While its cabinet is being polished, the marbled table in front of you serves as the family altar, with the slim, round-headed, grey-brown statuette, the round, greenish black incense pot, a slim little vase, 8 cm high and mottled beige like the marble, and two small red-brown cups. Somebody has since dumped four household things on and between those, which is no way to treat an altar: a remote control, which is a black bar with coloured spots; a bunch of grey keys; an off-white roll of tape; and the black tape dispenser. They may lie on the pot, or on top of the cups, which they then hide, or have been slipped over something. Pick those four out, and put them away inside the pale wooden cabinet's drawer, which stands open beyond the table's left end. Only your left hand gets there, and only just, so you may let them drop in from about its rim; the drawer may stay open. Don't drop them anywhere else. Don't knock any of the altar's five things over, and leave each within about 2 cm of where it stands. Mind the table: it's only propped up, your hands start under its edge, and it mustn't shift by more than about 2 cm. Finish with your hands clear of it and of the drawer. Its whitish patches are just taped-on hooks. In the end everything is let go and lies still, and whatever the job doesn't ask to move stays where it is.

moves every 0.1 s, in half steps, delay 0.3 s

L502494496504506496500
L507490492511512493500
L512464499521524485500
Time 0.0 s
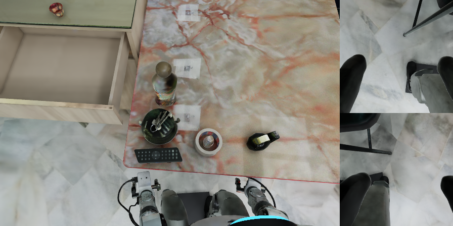C568 R578754274513589545598495481078e570670238 L465757273485586549598508517077e483672233

L518442503531532482500
L526406504536540476500
L538388497536542472500
L548362499534544466500
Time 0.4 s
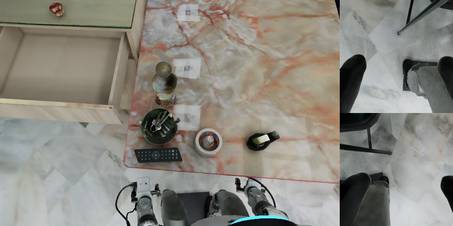C568 R578754274513589545598495481078e570670238 L468753266500583556600498504077e482671220

L556350496532544464500
L562344498526544466500
L568344499520542465500
L574346507516540469500
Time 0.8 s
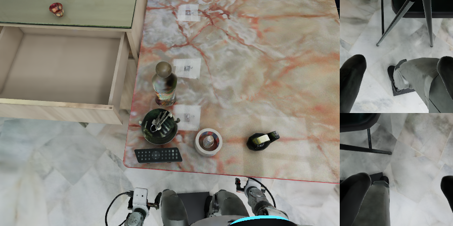C568 R578754274513589545598495481078e570670238 L476732262531570564595479476077e478665202

L580350505512540471500
L589360514510538475500
L593370516508538476500
L600388527505536480500
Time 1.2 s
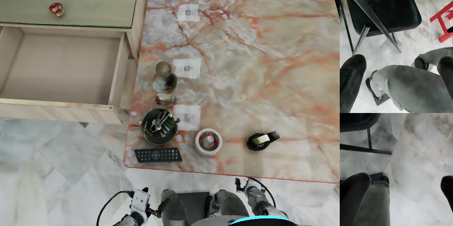C568 R578754274513589545598495481078e570670238 L487711261555559559583467455077e474658195

L604402533505534484500
L614420540507532490500
L620434536506534494500
L624450534508534501500
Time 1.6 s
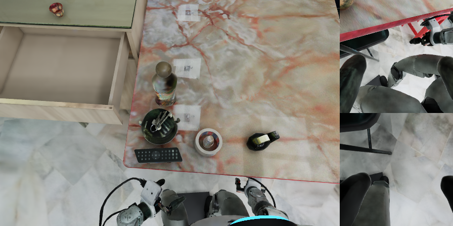C568 R578754274513589545598495481078e570670238 L504692267573550547567461437077e469658201

L624464532508532505500
L628478533509532513500
L628484539513530519500
L623504546512526525500
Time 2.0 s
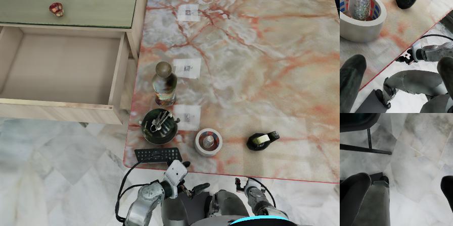C568 R578754274513589545598495481078e570670238 L525681277582545536553466422077e470666222

L619514554514522529500e576468623
L614528564516518533500e575454607
L614532570518518531500
L594538562514512525500
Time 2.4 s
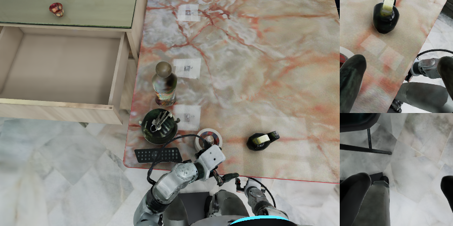C568 R578754274513589545598495481078e570670238 L549677286581552526540481410077e483667247

L570540559515508521500
L546528539509504511500
L530518532510502505500
L515502519506500500500
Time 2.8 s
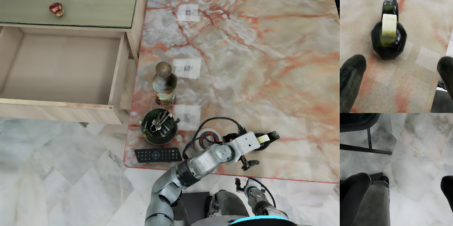C568 R578754274513589545598495481078e570670238 L566684296574563523533495406077e495659260

L511490515506500498500
L507484509504500496500
L507482509504500496500
L507480509506500496500
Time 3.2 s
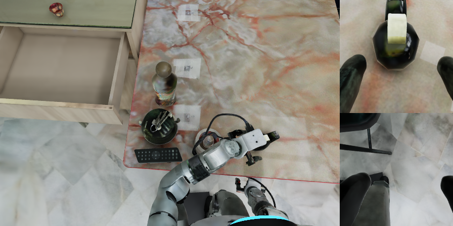C568 R578754274513589545598495481078e570670238 L569688299571566523533498405077e499657262

L507482509504500496500
L506484506
L504488504
L502494502
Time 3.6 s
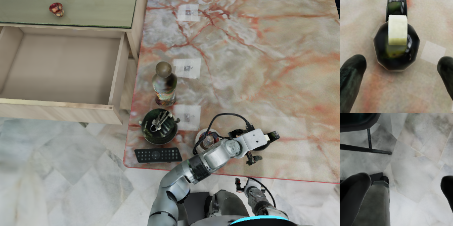C568 R578754274513589545598495481078e570670238 L569687299572565524532499405077e500656262

L502496500
L502496500
L502496500
hold
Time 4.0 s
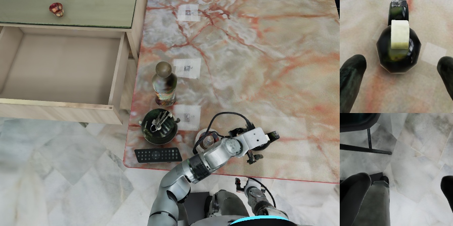C568 R578754274513589545598495481078e570670238 L570686300572565525533499406077e501656263

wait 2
L512506505
L523512514
L525524518
L519534519
L515538515
L513544513
L509544511
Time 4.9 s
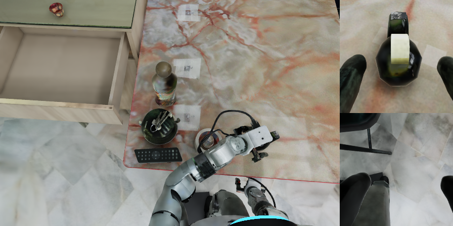C568 R578754274513589545598495481078e570670238 L576687302574563524532499405077e505654263

L507540509
L501534508
L502530506
L498520504500500504460
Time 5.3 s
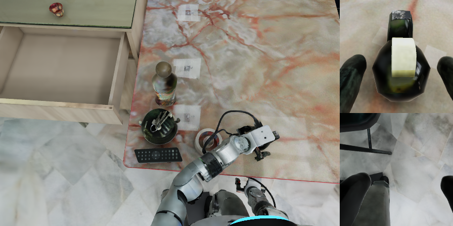C568 R578754274513589545598495481078e570670238 L578692304574563525532499405077e509653262

L496514502500500504460
L494510502500500504460
L492510501500498504460
L492510501500498504460
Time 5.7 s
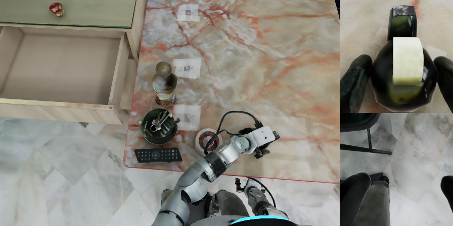C568 R578754274513589545598495481078e570670238 L580694304574563524532499405065e511652262

L494510500
L494510500
L494510500
L494510500
L494510500
L494508500
L494508500
L494508500
L494508500
L494508500
L494508500
L494508500
L494508500
L494492500
L496476500
L494464500
L498454506
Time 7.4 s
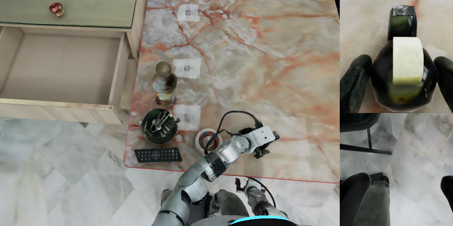C568 R578754274513589545598495481078e570670238 L579694304573564524532500405065e511651262

L481438517505496488490
L468426524507494484490
L438410534511488479490
L411406540511482479490
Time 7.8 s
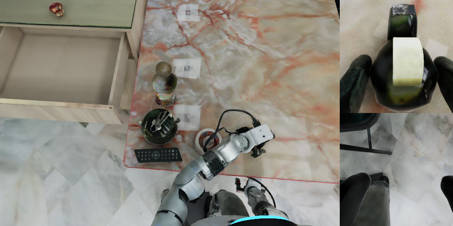C568 R578754274513589545598495481078e570670238 L575692305569568525534499406065e506652263

L399398537516482475490
L387400541516478477490
L388398533518478475490
L384398532520476477490
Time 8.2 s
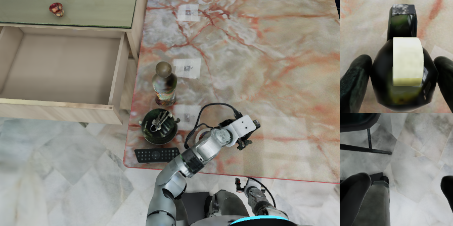C568 R578754274513589545598495481078e570670238 L555683313568563537547501412065e493655264

L378398530521474479490
L374400528523472480490
L370402523523470481490
L368402523523470483490
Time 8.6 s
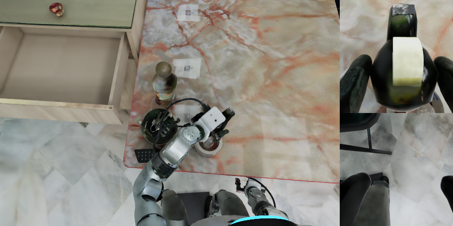C568 R578754274513589545598495481078e570670238 L533672317566555551560502420065e478656260

L364404523525468486490
L360410523525466486490
L356420527525462488490
L354424532525460490490
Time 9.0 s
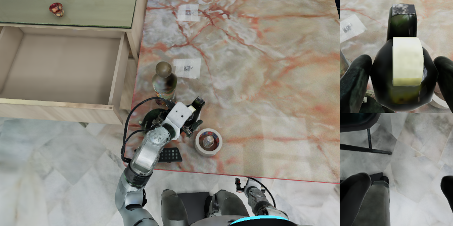C568 R578754274513589545598495481078e570670238 L507662321556548568576503435065e467655253

L348440548525454492490
L342460558523448491490
L339474570522444495490
L337482573522440497490
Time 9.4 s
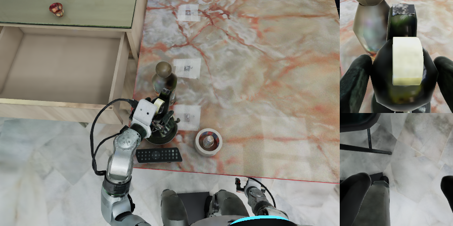C568 R578754274513589545598495481078e570670238 L483655325541540582589503454065e461654248

L341490578522438497490
L341494576524436498490
L345498564522432499490
L352498552520432501490
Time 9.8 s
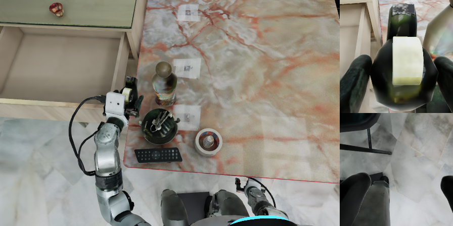C568 R578754274513589545598495481078e570670238 L458657337512534593599502486065e462652251

L379494534518440503490
L400488519518448505490
L433482508516464505490
L454472503514476507490
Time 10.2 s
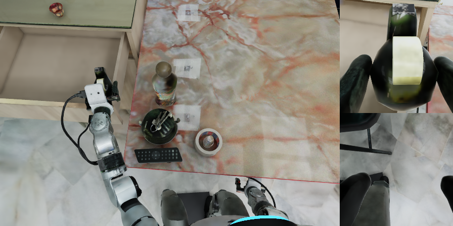C568 R578754274513589545598495481078e570670238 L433662346473528592596500528065e467648260

L474464504514488507490
L484456507514494507490
L489452507514498507514
L491452507514498507514
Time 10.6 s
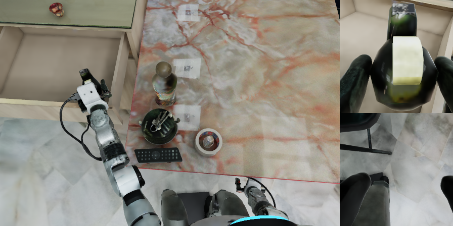C568 R578754274513589545598495481078e570670238 L426665346461528588591500541065e469644264

L491452509514498507512
L492468503508498505500
L494488500
L496502498
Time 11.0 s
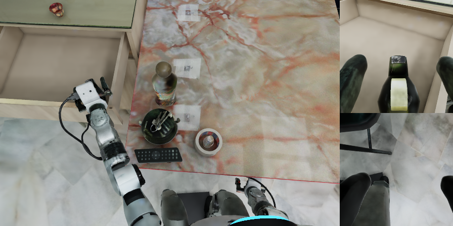C568 R578754274513589545598495481078e570670238 L426660347459521589591499542077e469643264

hold
hold
hold
hold
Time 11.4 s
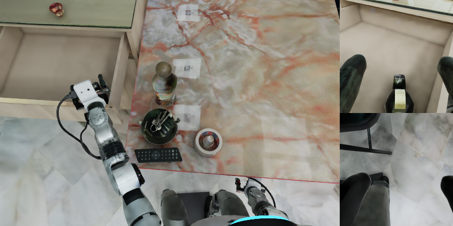C568 R578754274513589545598495481078e570670238 L425659347459520589591499542077e469642264

hold
hold
hold
hold
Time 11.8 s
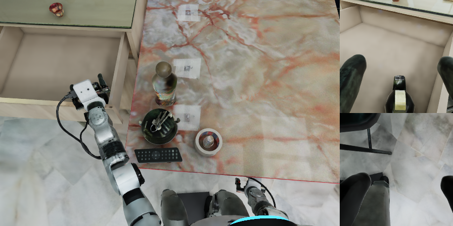C568 R578754274513589545598495481078e570670238 L425659347458520589591500543077e469642265

hold
L514500503492506501471
L526502506482512505471
L552500507469524510482
L572500505457532511500
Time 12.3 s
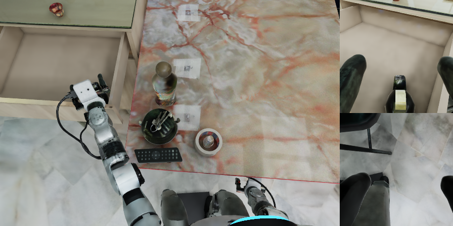C568 R578754274513589545598495481078e570670238 L425660347459522588591500542066e469642264

L588500496451538515500
L595504486447540515500
L598504474447540517500
L600504469447540515500
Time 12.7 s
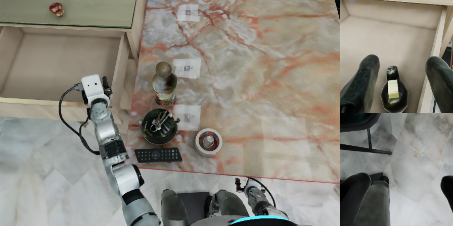C568 R578754274513589545598495481078e570670238 L436660348472540587596514525048e468641265

L599506460447540517500
L597508456447540517500
L592510450447540517500
L588514446447540515500
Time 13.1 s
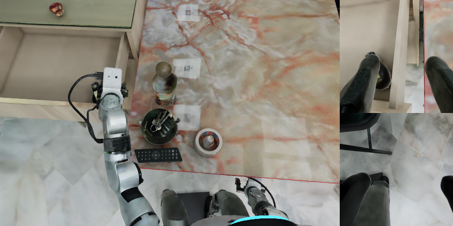C568 R578754274513589545598495481078e570670238 L453659344488563576596526493048e469636266

L582512443447540515500
L580514439447540515500
L577518433445536516500
L573520429443532516500
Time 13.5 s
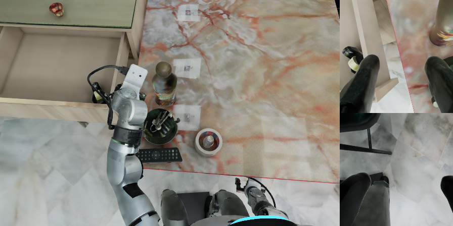C568 R578754274513589545598495481078e570670238 L470659336499583556587528460048e472627269

L565524432449524515500
L554530437455518513500
L539530452469510508500
L526524470480504503500
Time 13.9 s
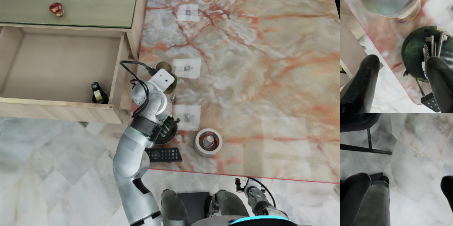C568 R578754274513589545598495481078e570670238 L484660326498596529572521434048e478620272

L515514485490500499500
L513508493
L508502497
L508502499
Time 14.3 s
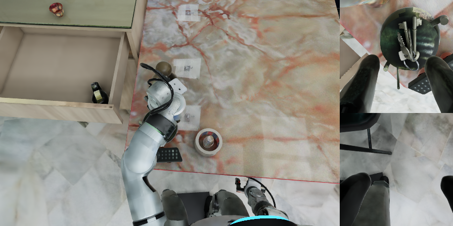C568 R578754274513589545598495481078e570670238 L488664319494599515567515427048e482618273

L508502499
L506500498
L506500498
L504500500
hold
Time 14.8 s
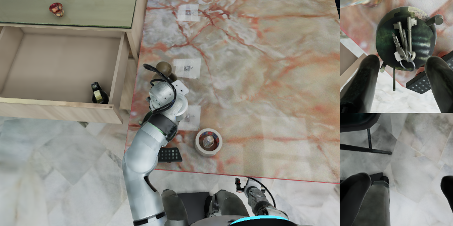C568 R578754274513589545598495481078e570670238 L489664319494599514567514427048e483619273

hold
hold
hold
L496520500
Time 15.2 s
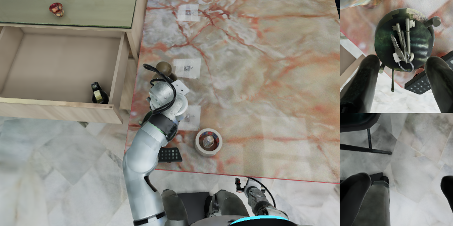C568 R578754274513589545598495481078e570670238 L489664319495599514567514427048e483619273

L490540499
L492552501
L496548504
L502542506
L504538506504504500500
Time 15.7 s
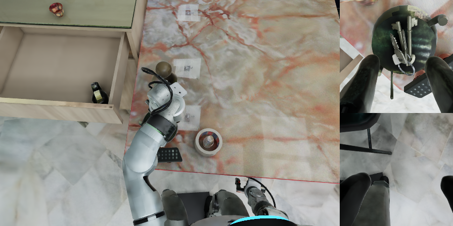C568 R578754274513589545598495481078e570670238 L487671319495599512569512429048e482622273

L506528506504504500500
L502520506
L502508506504504502460
L500502504502504502460
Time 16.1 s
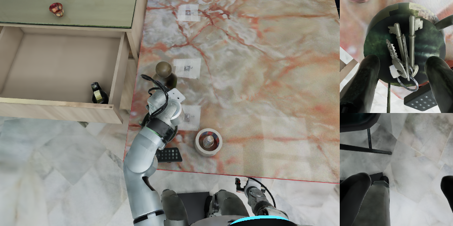C568 R578754274513589545598495481078e570670238 L487679319496599513569512429048e481628273

L500498504502504502466
L500498504502502502473
L500498502502502502473
L500498502502502502473
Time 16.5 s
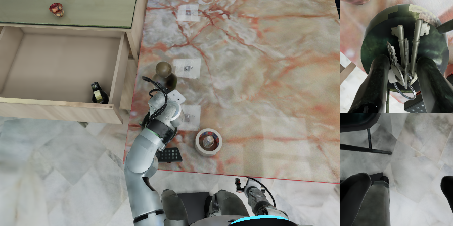C568 R578754274513589545598495481078e570670238 L488680319496599513568512428028e481629273

hold
hold
hold
hold
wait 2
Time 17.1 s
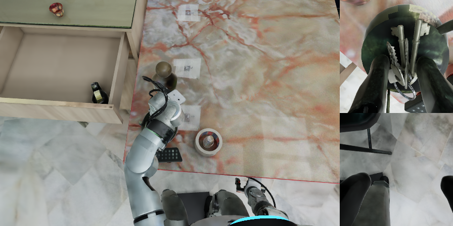C568 R578754274513589545598495481078e570670238 L487680319496599514568513428028e481629273

hold
hold
L500486500
L500470502
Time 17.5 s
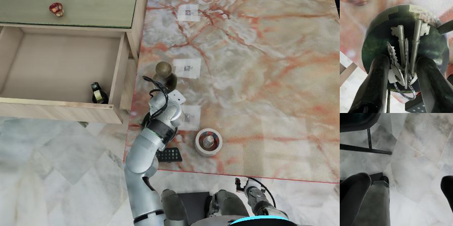C568 R578754274513589545598495481078e570670238 L487680319495599514568513428028e481628273

L500458500
L500456498
L502456498
L508458499500498496490
L510458503502496494490
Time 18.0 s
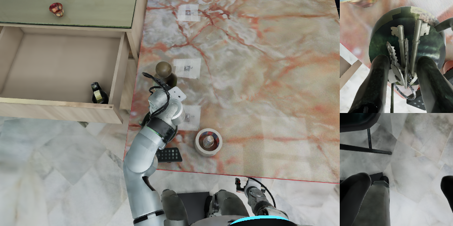C568 R578754274513589545598495481078e570670238 L487672320495599515568515428028e482624273

L510458503505494492490
L503452508507492492490
L495450512509492491490
L479448521515488489490
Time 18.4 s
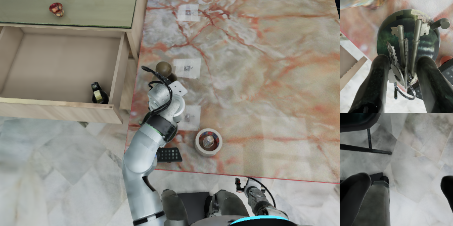C568 R578754274513589545598495481078e570670238 L489665321496598518568516428028e482620273

L466448528521484487490
L449456537527480488490
L435466544531478488490
L410482556541472487490
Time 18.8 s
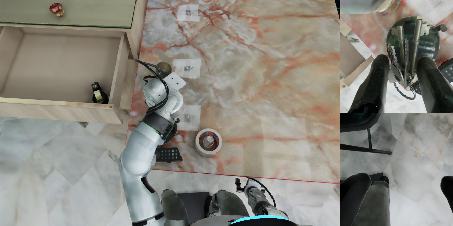C568 R578754274513589545598495481078e570670238 L484655325498596528574520436028e479616272

L393492567549468485490
L389500571555464486490
L395502573559466486490
L401508566559464486490
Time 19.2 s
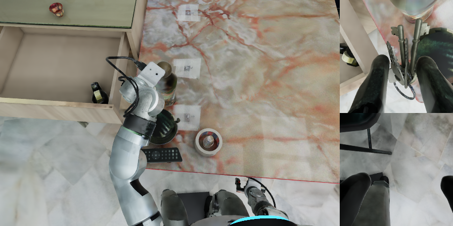C568 R578754274513589545598495481078e570670238 L467653334496586550585530456028e473620270

L404506560561464488490
L411504548561464488490
L415504542561464488490
L422502531561464488490
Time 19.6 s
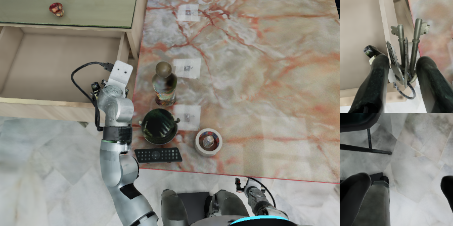C568 R578754274513589545598495481078e570670238 L450657343487569571592535483028e468628267

L424502521563464488490
L435500508557468490490
L446496500553470491490
L462492495540478495490
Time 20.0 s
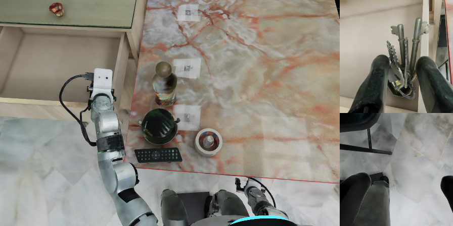C568 R578754274513589545598495481078e570670238 L434660348471544585594532515028e466637265

L472494494530484496490
L486492497516492497490
L494496500508496497490
L500496502504500496532
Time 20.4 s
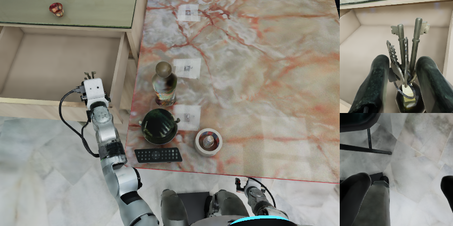C568 R578754274513589545598495481078e570670238 L426661347459522588590523536028e467642263

L502496502504500496532
L504496502504500498526
L504496502502500498508
L506496502
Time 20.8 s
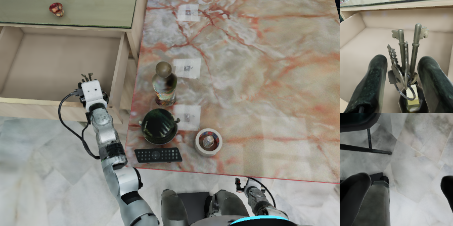C568 R578754274513589545598495481078e570670238 L426660347458521588590522538051e467643263

L506496504
hold
hold
L498508498
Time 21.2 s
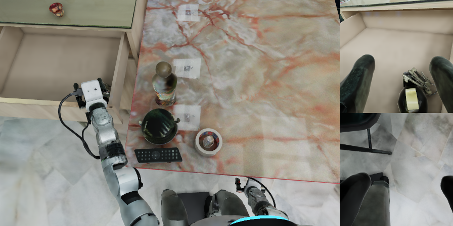C568 R578754274513589545598495481078e570670238 L426660347458521588590521538059e467643263

L500506498
L500504498
hold
L500496502
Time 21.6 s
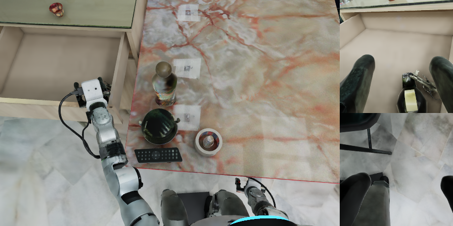C568 R578754274513589545598495481078e570670238 L426660347458521588590521538058e467643263

L500496502
hold
hold
hold
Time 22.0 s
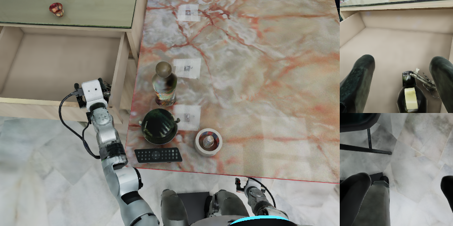C568 R578754274513589545598495481078e570670238 L426659347458520588590521538059e467643263

hold
hold
hold
hold
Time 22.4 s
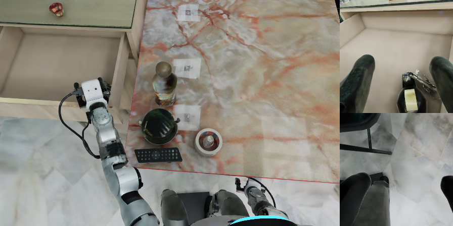C568 R578754274513589545598495481078e570670238 L426660347458521588590521538059e467642263

hold
L510496501494510504513
L518496501488518505513
L536494498479532511508
